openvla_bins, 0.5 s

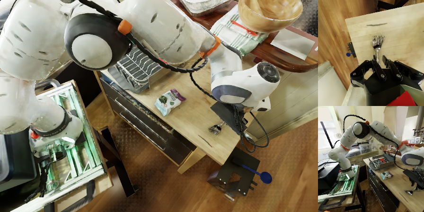R 300 62 772, 0 45 89, -62 -70 36, 29. Camera 777, 0 -46 -89

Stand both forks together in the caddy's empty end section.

128 140 153 128 127 130 86
